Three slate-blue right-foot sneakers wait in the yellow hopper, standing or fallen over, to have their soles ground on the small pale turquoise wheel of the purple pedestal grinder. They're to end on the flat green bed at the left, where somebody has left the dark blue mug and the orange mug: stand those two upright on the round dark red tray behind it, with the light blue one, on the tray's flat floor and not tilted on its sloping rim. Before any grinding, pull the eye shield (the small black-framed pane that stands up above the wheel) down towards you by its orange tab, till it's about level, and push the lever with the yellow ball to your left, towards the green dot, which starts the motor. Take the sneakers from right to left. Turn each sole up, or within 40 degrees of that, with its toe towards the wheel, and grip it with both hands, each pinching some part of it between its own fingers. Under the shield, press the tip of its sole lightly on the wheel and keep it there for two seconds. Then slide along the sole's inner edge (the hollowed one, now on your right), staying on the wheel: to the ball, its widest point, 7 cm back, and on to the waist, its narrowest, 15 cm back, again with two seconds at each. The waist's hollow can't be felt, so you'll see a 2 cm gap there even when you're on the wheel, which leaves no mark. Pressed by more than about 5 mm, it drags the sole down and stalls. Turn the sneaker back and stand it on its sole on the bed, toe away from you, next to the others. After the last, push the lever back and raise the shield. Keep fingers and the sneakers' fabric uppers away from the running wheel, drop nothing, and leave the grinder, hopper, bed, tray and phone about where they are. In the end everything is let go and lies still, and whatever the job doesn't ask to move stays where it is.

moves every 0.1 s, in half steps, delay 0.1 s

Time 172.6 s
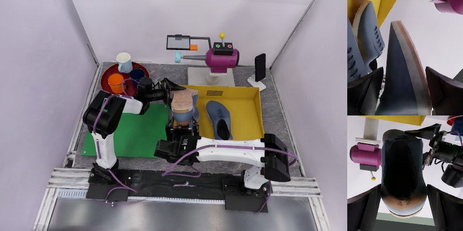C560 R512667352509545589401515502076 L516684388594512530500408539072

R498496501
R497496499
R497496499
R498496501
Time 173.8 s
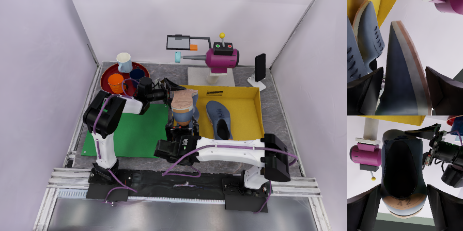C560 R512667351509545589401515502076 L516684388594512530500408539072

R498496501
hold
hold
hold
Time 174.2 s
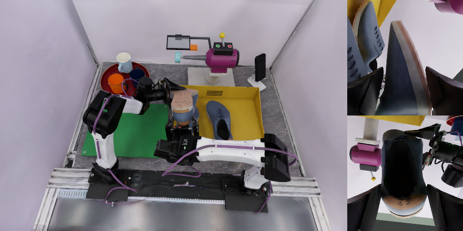C560 R512667351509546589401515502076 L516684388595512530500408539072

hold
R498498501499500503514
R498498501499500503508
R498498501501500502508
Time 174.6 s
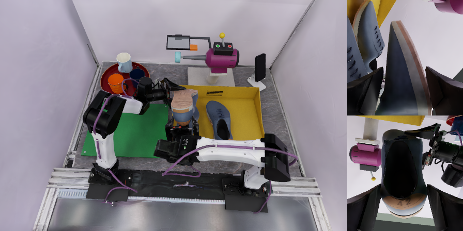C560 R511666352508545589401511503079 L516684388595512530500408539072

R508506498498498489500
R514514496497496479500
R516514495497496479500
R514514496497496479500
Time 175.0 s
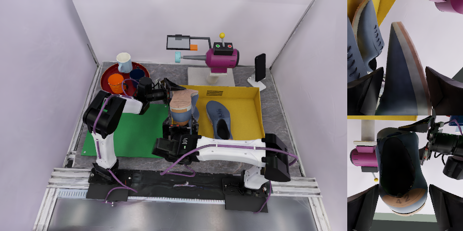C560 R509665352505545589400503504084 L516683388595512529500408540072

R514504476497496479500
R511494456498498480500
R509484441497498483500
R507472433498502489500 L494500510
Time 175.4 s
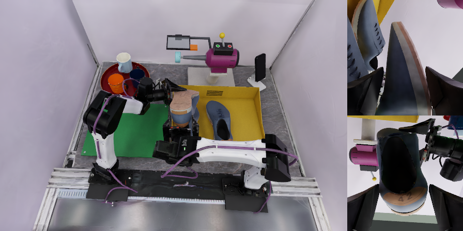C560 R510665349505546589400509502084 L517683386596512527501407538072

R509474437501504495500 L491502517496492500490
R516482441500508493500 L490500518494492501490
R523492456500510504500 L489498521497488502490
R525494467499512517500 L492494521498486504490
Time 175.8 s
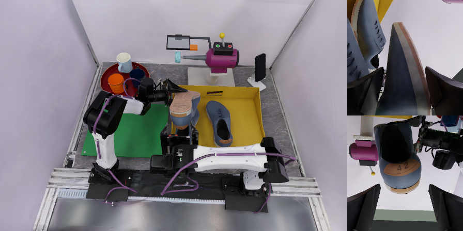C560 R507659339502547588400507499083 L517683385596512526501407537071

R527500479496514533500 L492490518500486504490
R526500485495514543500 L495486512503488505490
R526502485493514551500 L496478509506488506490
R526508485489512553500 L495470508509488504490
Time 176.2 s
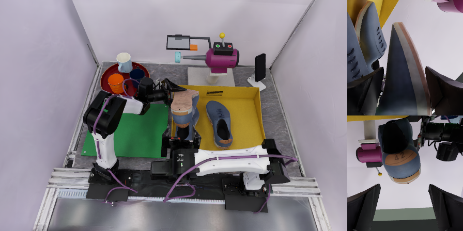C560 R509657336499546589400491504083 L516685388594514531502407537071

R523518484488512554500 L495466508511488503490
R520524486486512555500 L496466505511490503490
R520528486486512555500 L497470502510490506490
R518528487484512556500 L496472500510490506490
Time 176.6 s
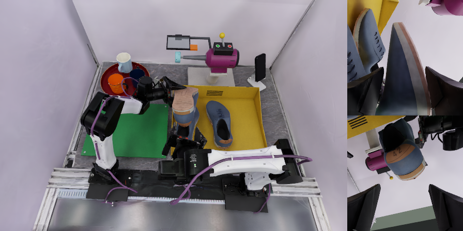C560 R513655334491547588406466508083 L516682390592514536502406533071

R520530486484512556500 L497472499510490506490
R518530487483512557500 L497470499510490506490
R518532487483512557500 L498474497509490504490
R516532488481512558500 L496474498509490504490
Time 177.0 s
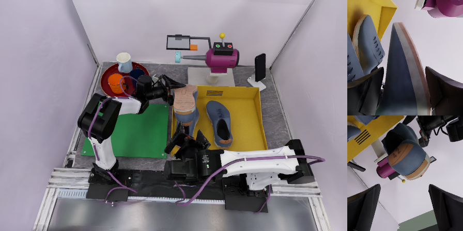C560 R517655333483546587419443514083 L515680391590515541503404529071

R514534489482512560500 L498474497509490504490
R512534488483512557500 L497476495509490504490
R506532490484508544500 L499478494509492504490
R503532489484508544500 L499478494509494504490
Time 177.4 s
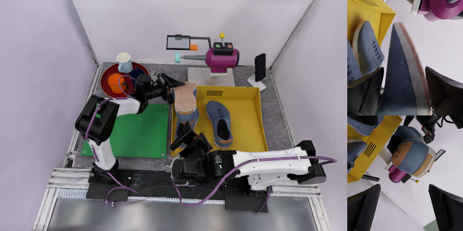C560 R522656333475544586438425521083 L514678392588515546503403526071

R504534491484508547500 L499478494509492504490
R506536490482508552500 L497476495509492504490
R506532490483508557500 L497472495509490504490
R497528490484506544500 L500474493508494502490
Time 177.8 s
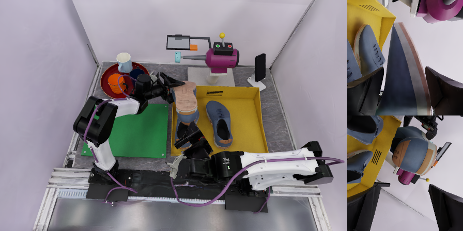C560 R524658333470541586455414525083 L513677393586516549505403523071

R490528492487504529500 L500478493505496501490
R486528492489500516500 L501484490
R488530491491500508500 L501486490
R489530493490498503500 L501484490
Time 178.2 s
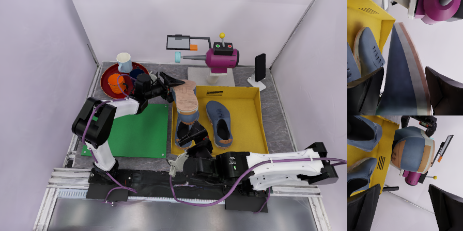C560 R525658333466538586469409528083 L513676393585516551506402521071

R490530492492498502500 L503482489
R491528493493498500500 L502482492
R492522495 L503488494
R495512496 L501496497
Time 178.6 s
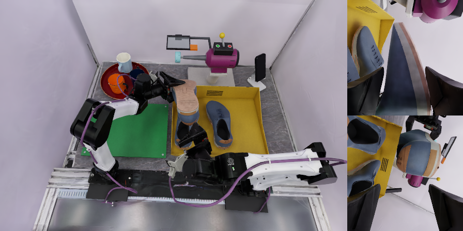C560 R524661332465540585470410531083 L513674392585515551505402520071

R499504498
L499506503
L501504502
hold
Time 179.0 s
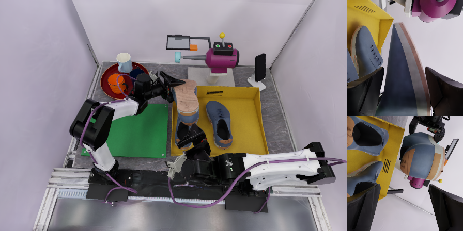C560 R523662331465541584470410532083 L513674392584515551505402520071

hold
hold
hold
hold
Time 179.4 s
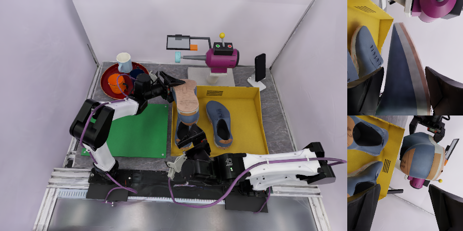C560 R524662331465541584470410532083 L513674392584515551505402520071

hold
hold
hold
hold
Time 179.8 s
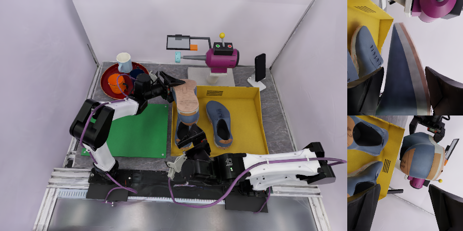C560 R524662331465541584470410532083 L513674392584515551505402520071

R503498501498504515500 L499498503501498502490
R507500500495506531500 L498494504505494504490
R507500500493510546500 L496490505506492506490
R505498501490512557500 L495486503509492507490
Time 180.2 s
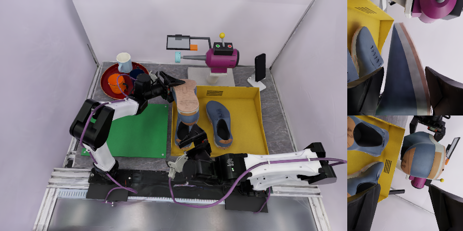C560 R525663331464540584475409533083 L513674392584515552506402520071

R501496502488512563500 L495478503510492506490
R498496504487514564500 L492470502512490505490
R497496502487512564500 L492464502514490504490
R496494505488514565500 L491464501515490505490
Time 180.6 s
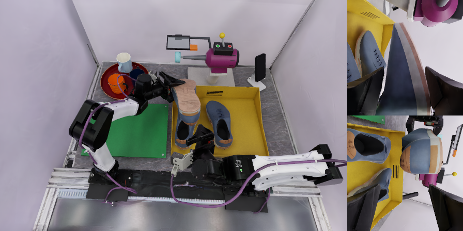C560 R527664331458534584499407537083 L513675393581517556508402518071

R498496508486514566500 L491466501515490505490
R499494510486514566500 L490468503513490506490
R501492513486514566500 L490470503513490506490
R498492513486512566500 L490470503513490506490
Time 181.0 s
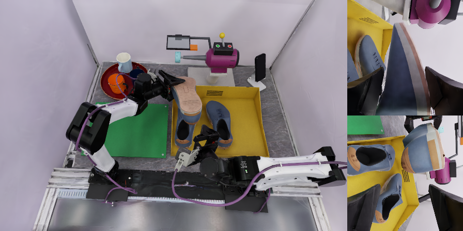C560 R528665332454527585526413542083 L512672393578517560511402514071

R499494514486512566500 L490466503515490505490
R496494514486510566500 L490462503515490505490
R496496514484508567500 L489460502516490504490
R495494515484508567500 L490460503515490502490
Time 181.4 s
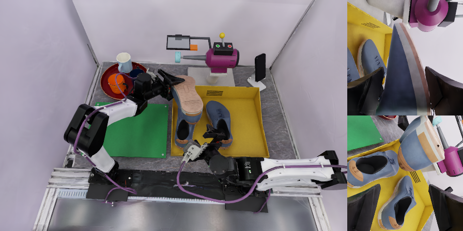C560 R530667334454519587551425543083 L511671394575518564514402511071

R495494515484508567500 L490460503515490502490
R493494516487506568500 L490462503515490505490
R491494517487506568500 L490464503513490506490
R491492517489506567500 L490462503513490506490
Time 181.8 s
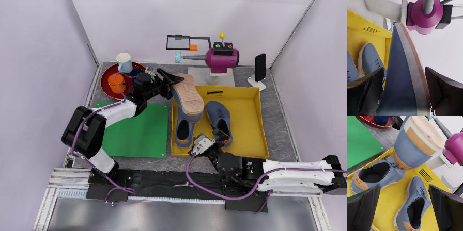C560 R532668336455511589571445543083 L510669394572517567516402508071

R489486516490504569500 L490460503515490505490
R487484517490504569500 L491458505515488505490
R488484519490502569500 L491456505515488505490
R488480519490502569500 L491454505513488506490
